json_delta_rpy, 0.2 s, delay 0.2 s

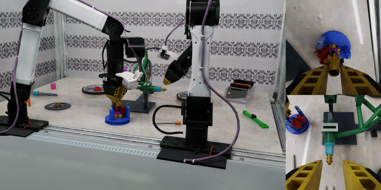R 304 -143 125, -3 64 -77, 100 6 1, 32. L 146 2 89, 1 -1 -100, -93 37 -1, 17. Camera -865 -412 398, 92 29 -27, 30 -95 1

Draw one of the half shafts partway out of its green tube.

{"right": {"grip": 0.35}, "left": {"position": {"x": 0.1, "y": -0.4, "z": 0.1}, "rotation": {"roll": -0.2, "pitch": 0.1, "yaw": 0.2}, "grip": 0.00}}
